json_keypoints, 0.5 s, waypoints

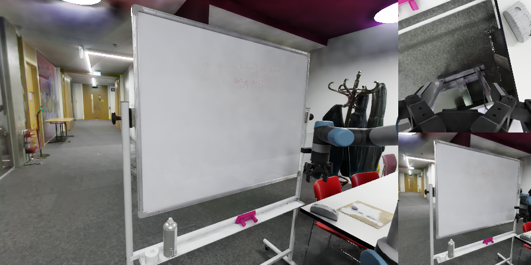R 443 -149 287, 0 -2 -100, -34 -94 1, 85. Camera -25 797 639, 87 -48 -14, -48 -88 3
{"arm": {"points": [443.2, -147.2, 407.1, 460.6, -99.6, 286.3, 425.3, -198.4, 287.9]}}

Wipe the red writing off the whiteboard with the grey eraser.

{"arm": {"points": [490.0, -344.1, 269.1, 487.5, -292.3, 148.8, 491.5, -397.1, 149.3]}}
